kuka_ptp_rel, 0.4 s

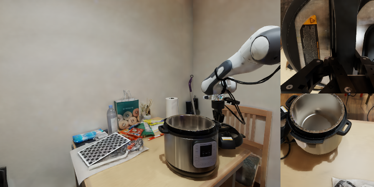R joints -35 48 -2 -78 2 124 -82, 580 -441 143, -4 1 -100, -71 70 3, 30. Camera 150 453 515, 82 -55 -15, -57 -82 -6

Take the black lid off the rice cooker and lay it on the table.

PTP_REL {A1 0.67, A2 2.80, A3 0.09, A4 0.36, A5 -0.35, A6 2.14, A7 0.95}
GRIP(0.6)
